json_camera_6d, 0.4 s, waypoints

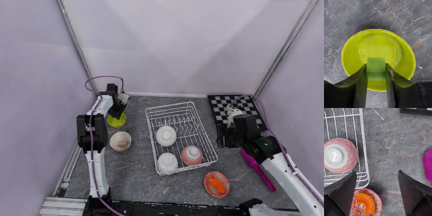R 286 141 751, -7 -7 99, 99 -9 7, 65. L -281 55 1034, 3 33 94, 88 43 -18, 24. Camera 885, 0 -65 -76
{"right": {"position": [0.286, 0.141, 0.751], "rotation": [-0.089, -0.993, -0.075, 0.993, -0.094, 0.067], "gripper": 0.065}, "left": {"position": [-0.281, 0.055, 1.034], "rotation": [0.467, -0.838, 0.282, 0.884, 0.433, -0.177], "gripper": 0.024}}

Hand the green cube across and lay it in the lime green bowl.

{"right": {"position": [0.149, 0.113, 0.796], "rotation": [-0.063, -0.986, -0.153, 0.997, -0.069, 0.035], "gripper": 0.075}, "left": {"position": [-0.282, 0.074, 1.047], "rotation": [0.466, -0.827, 0.315, 0.884, 0.422, -0.201], "gripper": 0.035}}
